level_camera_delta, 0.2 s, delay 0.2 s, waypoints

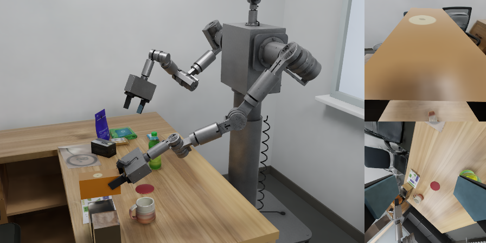R -239 571 1748, -34 87 -35, 60 49 63, 82. L -265 697 1257, -83 50 -25, -29 0 96, 58. Base. Camera 908, 0 34 94, 100 0 0

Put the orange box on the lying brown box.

R500500500500500499501 L501500496501498500494 B500500500
